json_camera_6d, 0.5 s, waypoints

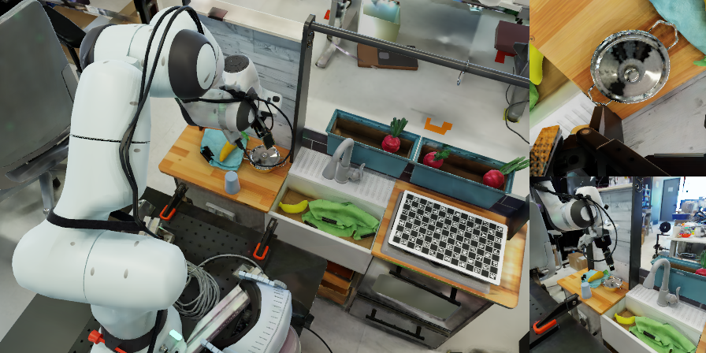R -10 -120 1354, 17 44 88, -49 -74 47, 84. Camera 1165, 0 -57 -82
{"arm": {"position": [-0.010, -0.120, 1.354], "rotation": [-0.857, 0.509, -0.086, -0.485, -0.739, 0.468], "gripper": 0.084}}

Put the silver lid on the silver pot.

{"arm": {"position": [-0.012, -0.112, 1.339], "rotation": [-0.859, 0.503, -0.097, -0.479, -0.722, 0.499], "gripper": 0.085}}
